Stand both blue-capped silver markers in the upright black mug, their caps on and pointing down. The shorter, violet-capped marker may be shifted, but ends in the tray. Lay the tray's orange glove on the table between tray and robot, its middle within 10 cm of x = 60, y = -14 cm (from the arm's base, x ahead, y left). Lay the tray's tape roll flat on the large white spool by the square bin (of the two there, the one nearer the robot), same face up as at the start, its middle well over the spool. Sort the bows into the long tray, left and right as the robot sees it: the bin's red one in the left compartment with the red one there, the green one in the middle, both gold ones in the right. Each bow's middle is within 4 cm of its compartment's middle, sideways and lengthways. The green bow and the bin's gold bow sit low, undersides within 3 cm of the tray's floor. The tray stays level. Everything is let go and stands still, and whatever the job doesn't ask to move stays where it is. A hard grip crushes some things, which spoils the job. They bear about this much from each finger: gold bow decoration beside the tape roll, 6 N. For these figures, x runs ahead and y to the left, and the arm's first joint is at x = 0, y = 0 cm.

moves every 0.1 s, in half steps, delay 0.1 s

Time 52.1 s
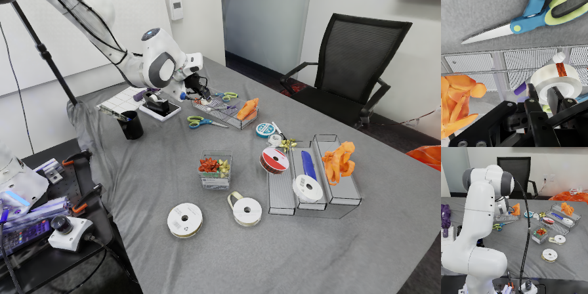C543 R475623459540587530438501579019e387498386

R478466414504516501490
R475466404504518498490
R478468422504516498490
R477466421506516499490
R475464420506516499490
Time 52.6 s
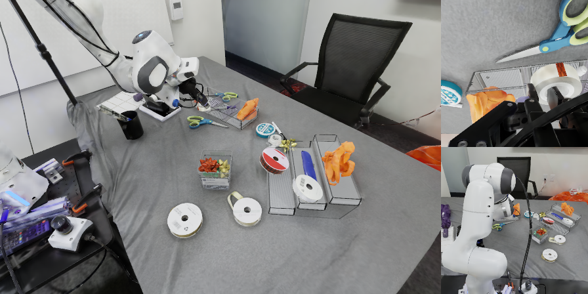C543 R474621444542587527444501583019e384492381

R476462410506518499490
R479466425504516498490
R478466422504516498490
R477466421506516499490
R476464413506518499490
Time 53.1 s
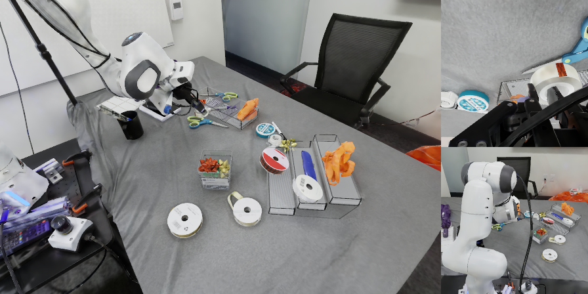C543 R472619430543587524450501587019e380488376

R479466428506514499490
R480466424506514499490
R480464421505514497490
R479464412505514497490
R479468431505512497490
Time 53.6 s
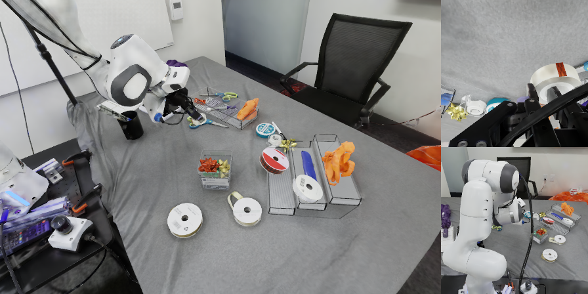C543 R471617415545587520458500591019e377484371

R477466427504510498490
R478466422503510497490
R480464411503512497490
R481466432503510497490
R481466429504512495490
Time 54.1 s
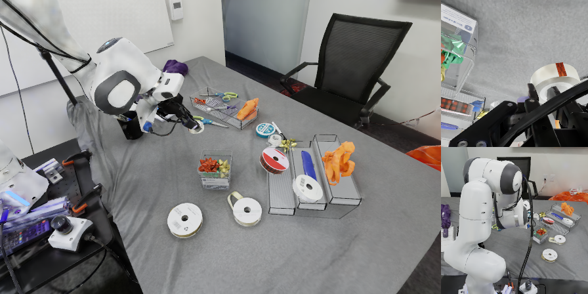C543 R470615400546587517465500594019e374481365

R479468428504514495490
R478468417504516495490
R481472435504512495490
R481472429504510495490
R482474425503508497490
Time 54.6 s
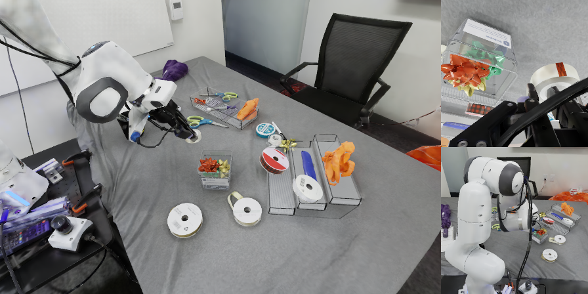C543 R468613386547587513473500596019e370478360

R482474412503508497490
R484474432504508495490
R483478429505512497490
R482484433505512497490
R482486425505514497490
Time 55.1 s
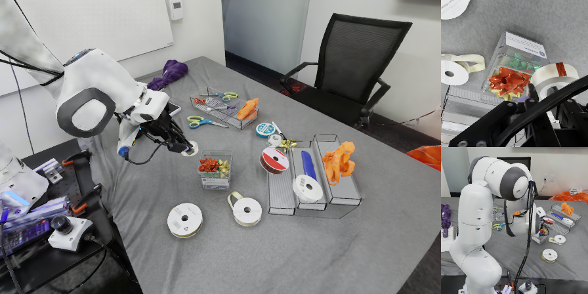C543 R466613370548587511476501597019e369477353

R483486442505512497490
R485496443505514497490
R486506442505516497490
R486516432505516497490
R489516447504512495490
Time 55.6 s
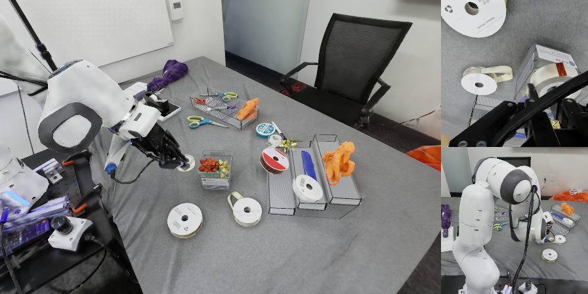C543 R464614356548587507484501599018e368478348

R492526447504512495490
R494536448504512495490
R494544441504512495490
R496536455503510497490
R500538450503512497490
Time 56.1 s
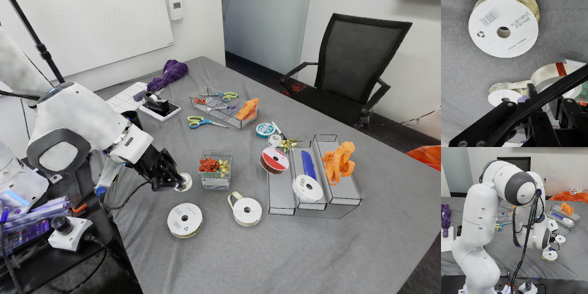C543 R462621343549587504492500600018e373481346

R503540446501514496490
R507540441502514494490
R510530456501510493490
R511532468501506496490
R512532476501504496490
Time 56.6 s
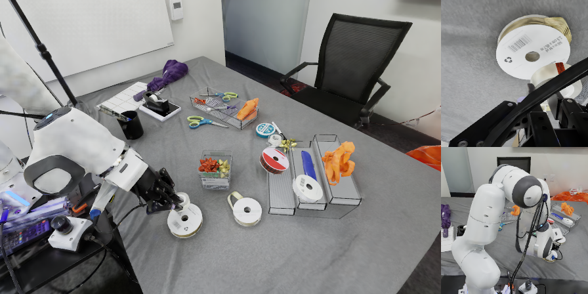C543 R460629334549587501499499600018e380486343

R514532480499502494490
R514528480501502493490
R513520485501502493490e524524484
R512516489e518520484
R514512493
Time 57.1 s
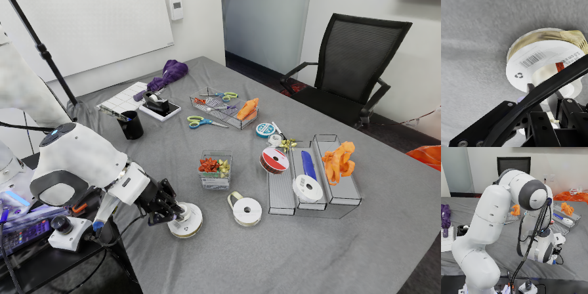C543 R460636330549587500500500600018e386491341

R513510497
R513510497
R513510497
R513508497
R511506499
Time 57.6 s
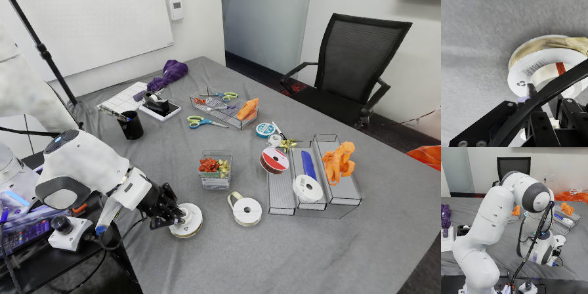C543 R460639330549587500500500600018e389494340

R510506498
R510504498
R508504499
R508504499
R508504499
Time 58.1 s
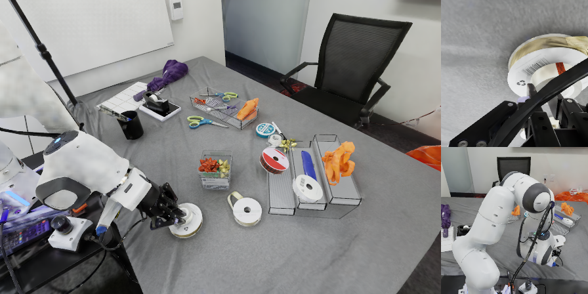C543 R460639330550587500500499600018e389494340

R508504499
R506504499
R504504498
R503504500
R503504500
R503504500500500500514
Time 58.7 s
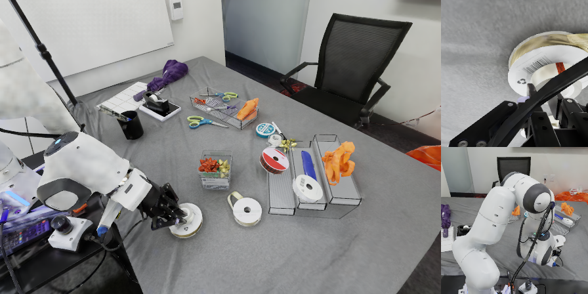C543 R461639330551586500500499600018e390495340

R503504500500500500509
R503504500500500500510
hold
R503496500
R502496501
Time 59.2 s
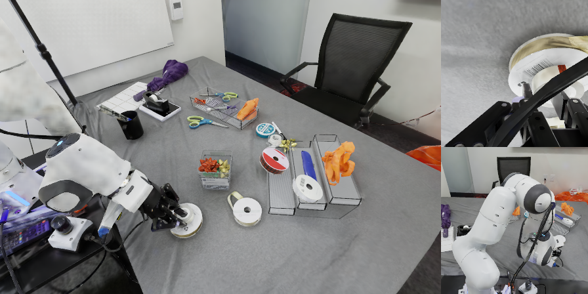C543 R461640330551586501500499600028e390495340

R500496500
R500496500
R500496500
R500496500
R500496500
R494474501
R486454501
R490430510
R489414517
R492418532494504513536
R496426543490510525536
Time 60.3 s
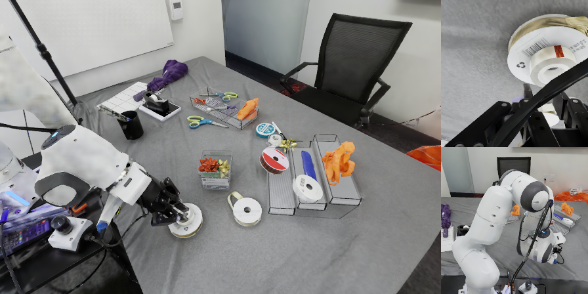C543 R463633330552585500500500600029e386491342

R504432558484514531533
R505440563488514527524
R511444569487512525516
R506454552489510522507
R513458550487514525500
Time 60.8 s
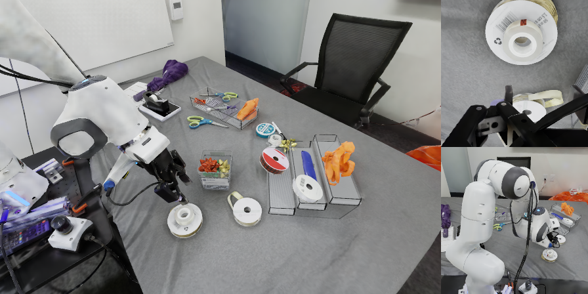C543 R466623341538592490504509599064e375481356

R522458555483518530500
R525460552483518527500
R532464558481516526500
R535470558480516525500
R539478553477516525500
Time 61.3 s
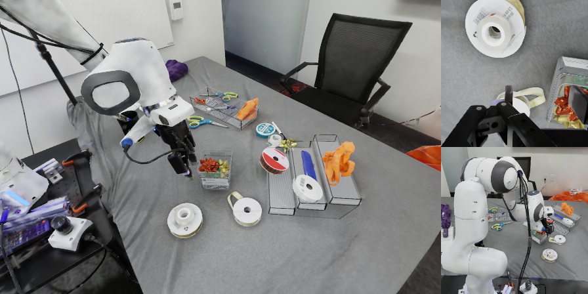C543 R470616354520596480509518598065e371480367

R534488534480512517500e529528553
R534498531482512516500
R530504527484512516500
R529504524484514516500
R528500523486512514500
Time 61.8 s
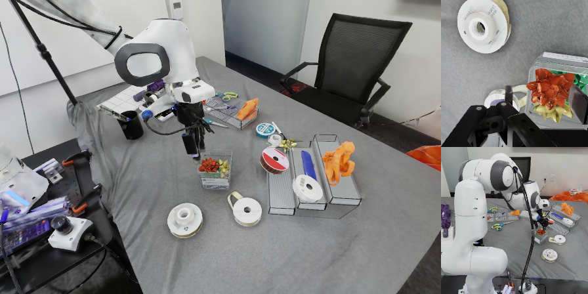C543 R475614364508596472510528596065e375483375

R525500520487512513500
R520500517490510510500
R517500511489510507500
R512498510489510507500
R511498509492510506500
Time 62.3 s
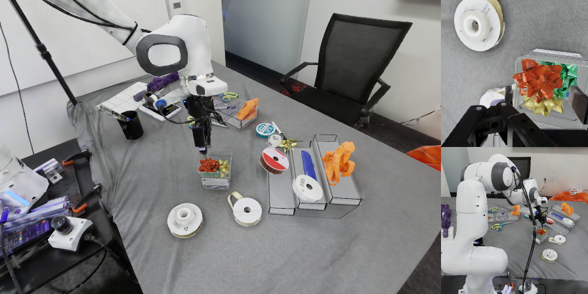C543 R478614369501594467510533594065e379488380

R511498512492510506500
R511498509492508506500
R507498504492508504500
R506498499493508502500
R501498496494508501500
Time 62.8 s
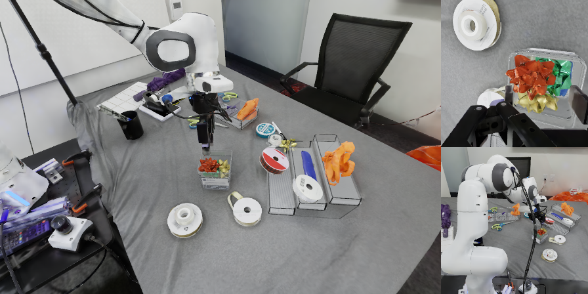C543 R480614371497594465511535593065e381491382

R499496494494508501500
R499496494496506502500
R499494494496506502500
R499496494497506500500
R501498496
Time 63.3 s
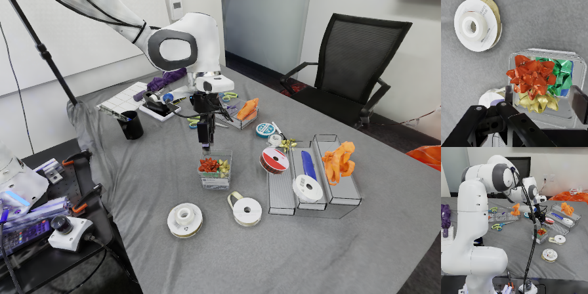C543 R480614371496593464512536592065e382491382

R501500496
R501500496
hold
hold
hold
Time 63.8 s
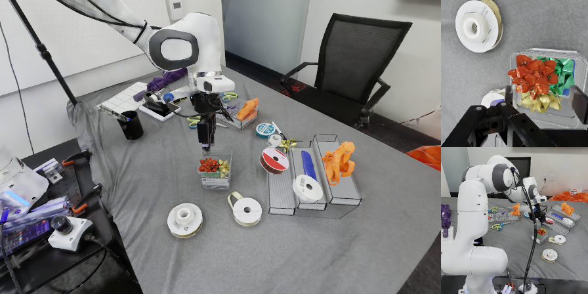C543 R480614371496593463514537592065e382492382

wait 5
R496516492500498500500
R494534485500496500500
R494534485
R497540482
R498540483501494498500
R501538483503494497500
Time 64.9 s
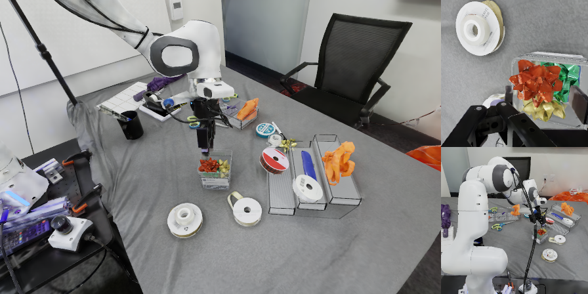C543 R479618369495592462513539591065e383493383

R500536484503494497500
R500528487504496498500
R502522488504496498500
R503520490504496498500
R503522490504496498500
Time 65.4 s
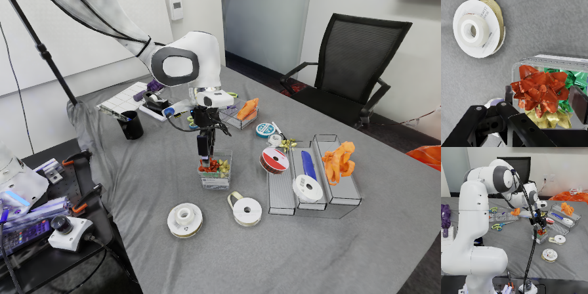C543 R479623367495592461513539591065e385495384

R502524491504496498500
R502524491504496498500
R502518494507496498500
R501514496507496498500
R501510498507496498500
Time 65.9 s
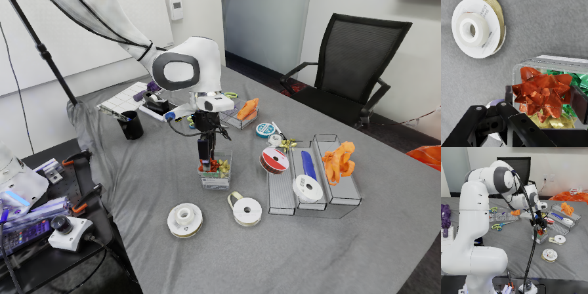C543 R479625365495592460513540591065e386497385

R500508500506496499500
R499508502506496499500
R499508502506496499500
R499506502506496499500
R499504502
hold
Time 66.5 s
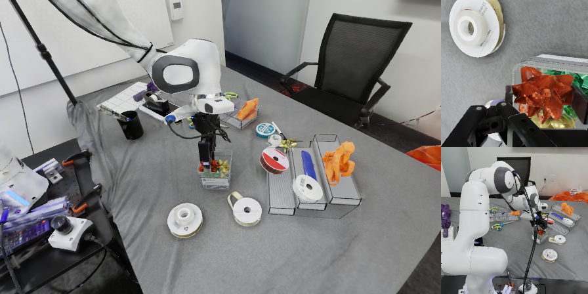C543 R480626365496592462512539591065e386497384

R497498503
R497496503
R497494503
R496494502
R497496500
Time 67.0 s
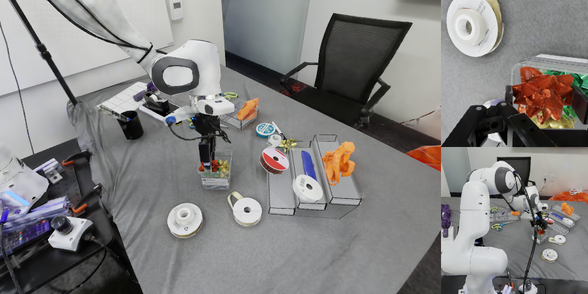C543 R480627365497593463511538592065e387497384

R497496500
hold
hold
hold
hold
R500500500500500500460
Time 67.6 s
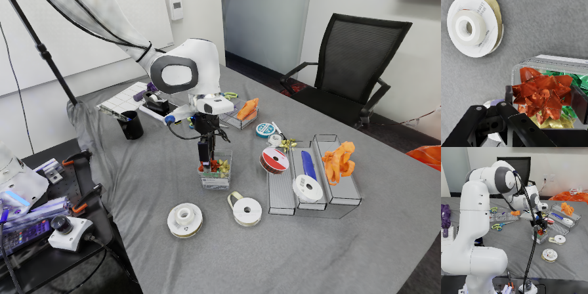C543 R479626365497593463511537592065e386496383

R500500500500500500460
R500500500500500500460
R500500500500500500460
R500500500500500500460
R500500500500500500460
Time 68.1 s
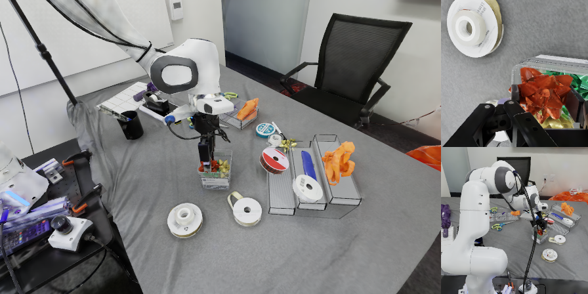C543 R479626365497593463511537592053e386496383

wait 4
R500482500
R500462500
R498436499
R495414496
R495428493
R494452492
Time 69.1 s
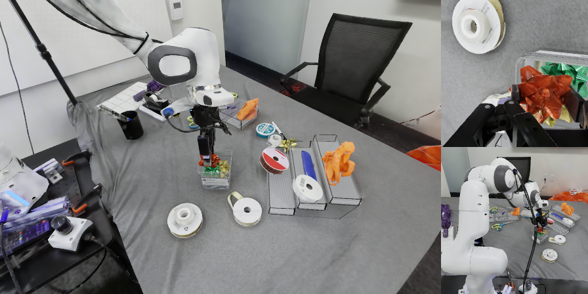C543 R480619366497594465512535593053e384493381

R494478492493498502490
R492494491493498502490
R495500491492498501490
R498498490492500501490
R499496492494500501490
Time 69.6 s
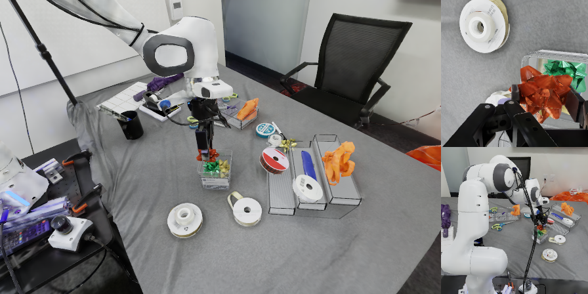C543 R479615366497594465511535593053e381490380

R501498496
R503500497
hold
hold
hold
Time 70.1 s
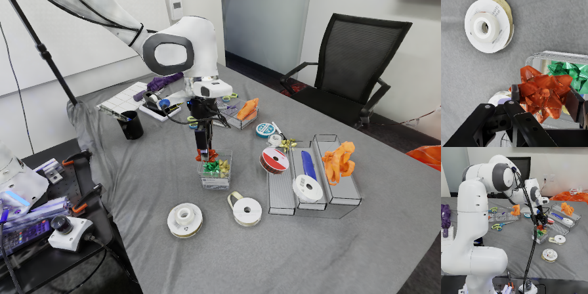C543 R479614365497593463511537592053e381490380

hold
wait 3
R504500501
R504498501
R504498501
hold
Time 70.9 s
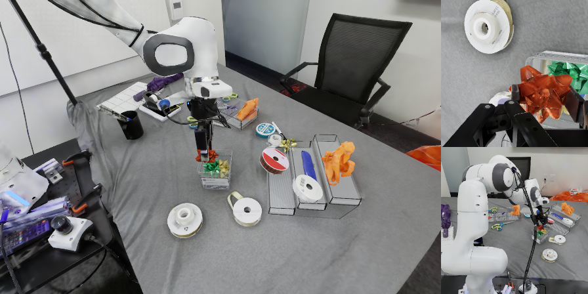C543 R479614365497593463511537592052e381490381

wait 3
R499500523502496501490
R497500547503490500490
R497500576506484499490
R495502594508480499490
R495500603511478499490
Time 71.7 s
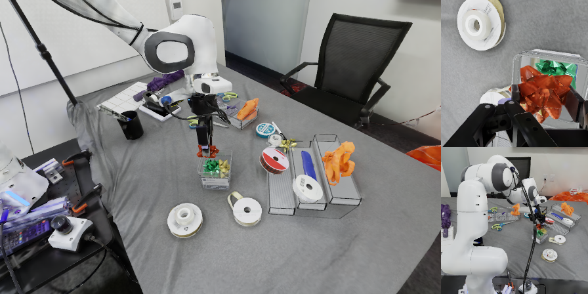C543 R479614372498593464508536593052e381490382

R497498573510484500490
R498498571510486500490
R500498575511486499490
R499500590511484499490
R497502576510488500490
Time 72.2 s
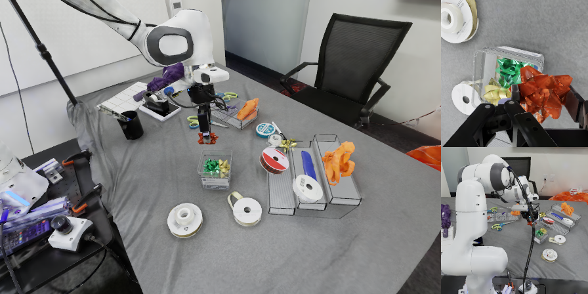C543 R479615386502594466500534594052e379491385

R498506581513482500490
R498508584516476500490
R502510577516476500490
R501512584517476501490
R500512591517476501490
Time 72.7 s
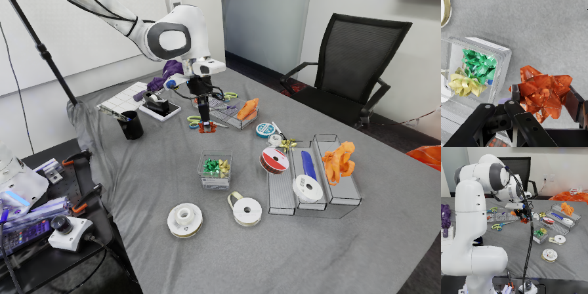C543 R478615401505596471489530595052e378491387

R502514601518476500490
R503512578514480499490
R505514579514480499490
R504514583514480499490
R503514596516478500490
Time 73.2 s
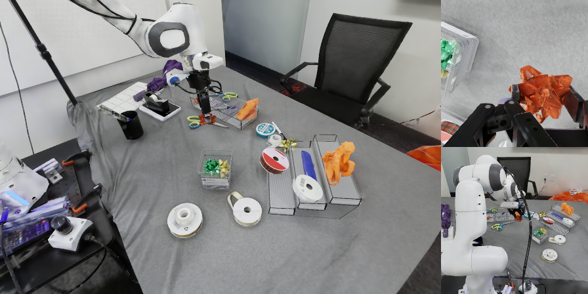C543 R477617415508597477478524595052e378492389

R505512579513482500490
R505512582513480500490
R505512588514480499490
R506514599516478500490
R505512579513482500490
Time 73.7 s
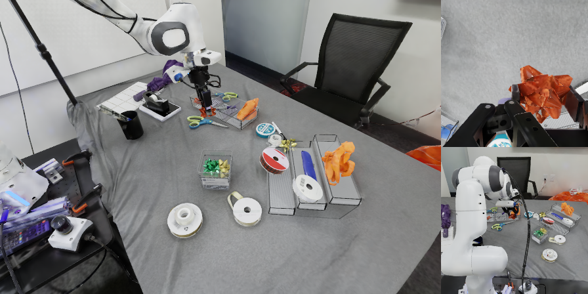C543 R476618430510598483468519593052e379495393

R506512583513480500490
R505512588514480499490
R506514599516478500490
R506512580514482499490
R506512583514480499490
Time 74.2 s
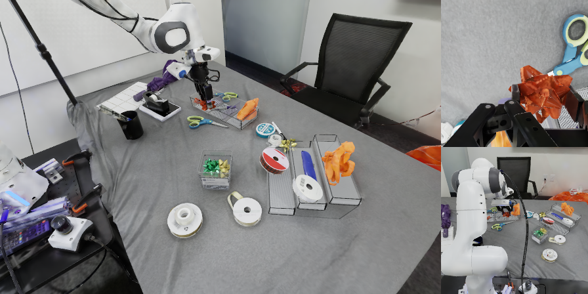C543 R476620445512599489458515590052e381499396

R507512589514480499490
R505512600516478500490
R506510583513482500490
R508510584514480499490
R508512590514480499490
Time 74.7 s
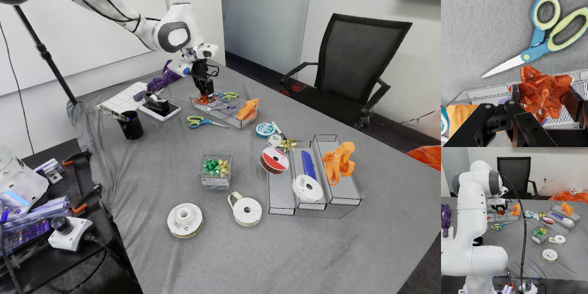C543 R475622459513599495449511585052e382503400

R508512600516478500490
R508510582513482500490
R508510584513482500490
R508510590514480501490
R507510602516478500490
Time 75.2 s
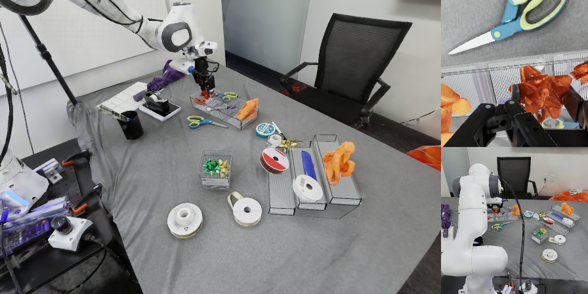C543 R475624473514599501440507580052e384509403

R505508582514482501490
R505510582514478501490
R505512585516472503490
R506530583514478501490
R507546576512486502490
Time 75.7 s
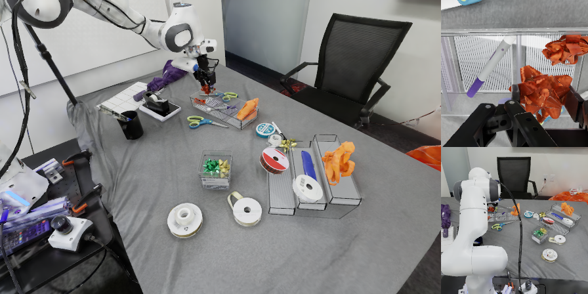C543 R474626488514599509431503572052e386517407

R509542555509492502490
R510548535506494502490
R509544523506496502490
R509540518506496502490
R508534515506496502490
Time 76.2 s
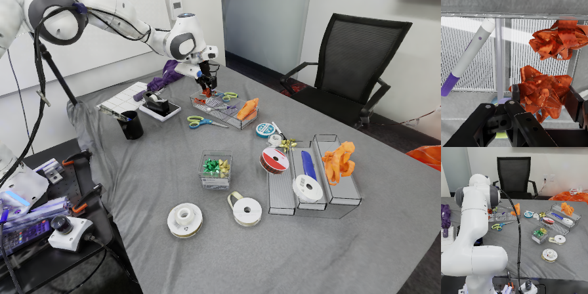C543 R474635494513599511429502570052e388527410

R508524515507496501490
R507518514507496501490
R507514514507496501490
R507514514508496499490
R507514514508496499490
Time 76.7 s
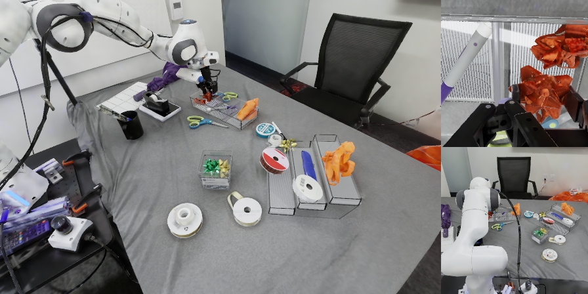C543 R474640494512599510428502570052e389531411

R507516514508496499490
R508512515508496499490
R508506515508496499490
R508500515508498499490
R508498515508498499490
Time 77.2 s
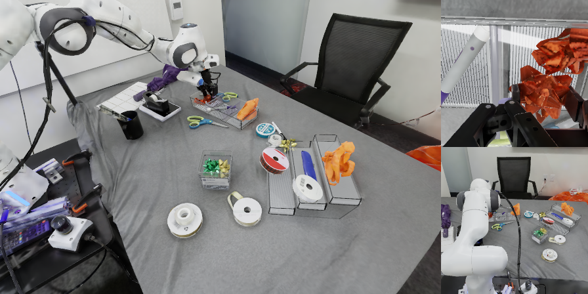C543 R474643494512599510428502570052e389533411

R507496514508498499490
R507496514508498499490
R505498509506498499490
R503500505
hold
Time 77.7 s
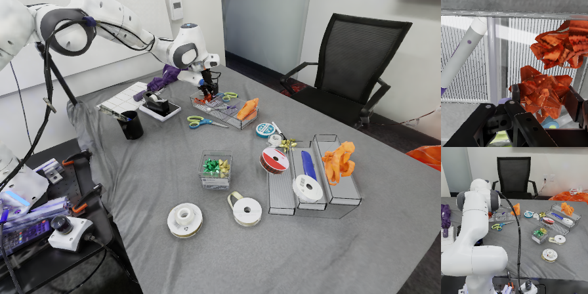C543 R475643496513598512428500569052e389533411

hold
hold
hold
hold
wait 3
R500500500500500500515
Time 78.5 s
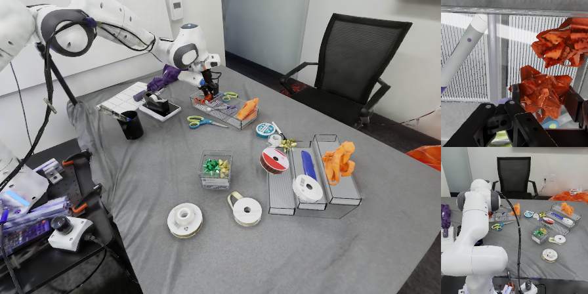C543 R475643496512598513428500569051e390534411

R500500500500500500515
R500500500500500500515
R500500500500500500508
hold
hold
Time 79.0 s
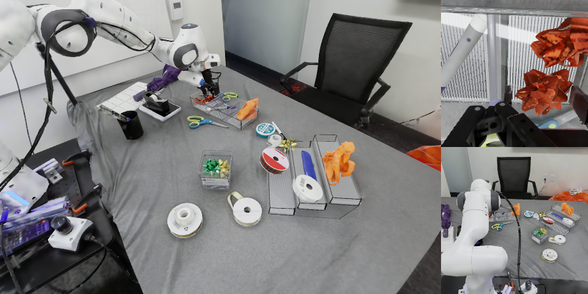C543 R475643496512598513428500569066e390534411

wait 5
R498478499
R497456497
R496430492
R493410486
R501410464
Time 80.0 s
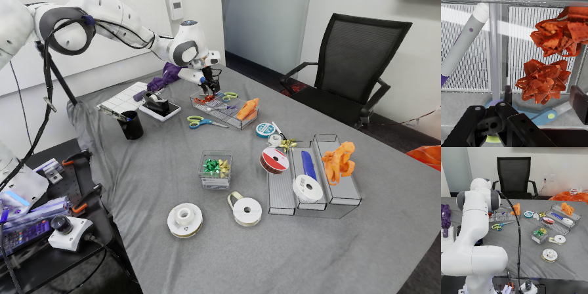C543 R477638497514598515428500569066e389532410

R506416443497500503500
R517436420
R524452408497502503500
R525462404
R525466407500502503500
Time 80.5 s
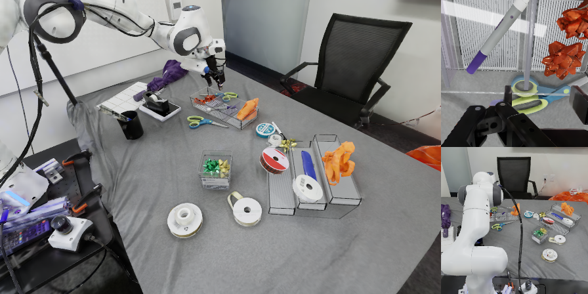C543 R484626489516597516428501569066e390523406

R526466412
R529464415502500501500
R513472438
R514472439503502500500
R518472437
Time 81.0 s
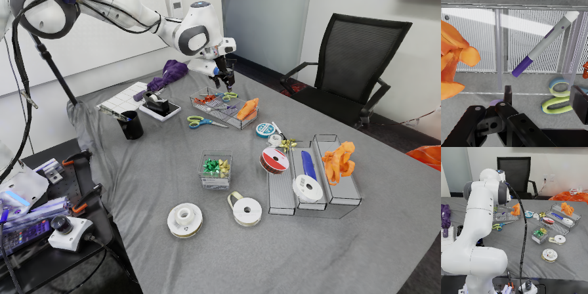C543 R494621475516597516429500570066e394519399

R526472428503502500500
R516476440
R518476437503502500500
R522478435
R527478429503500500500
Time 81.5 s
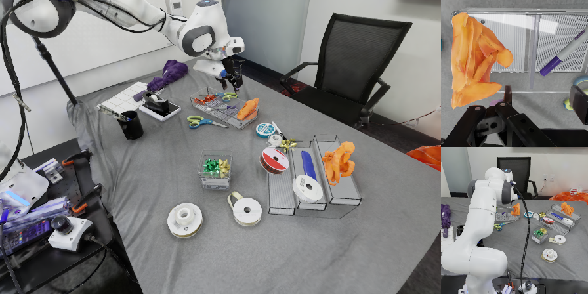C543 R502618464518597518430500571066e396517394

R517480442
R516482446503500500500
R513482453
R510484459503502500500
R509484464
